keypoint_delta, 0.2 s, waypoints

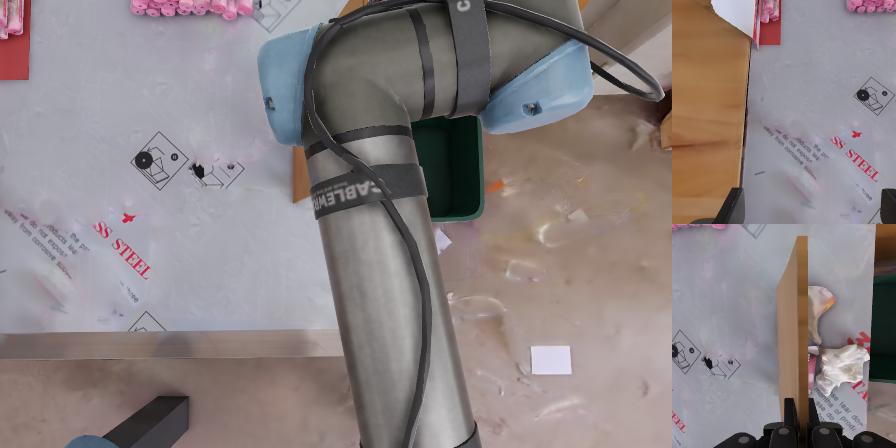R 14 560 238, -31 95 -1, 95 31 1, 7. L -582 444 -72, -1 88 47, 100 0 2, 88. Camera 1320, -3 100 7, 100 3 0

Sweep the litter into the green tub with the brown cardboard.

R500500500507502500493498500
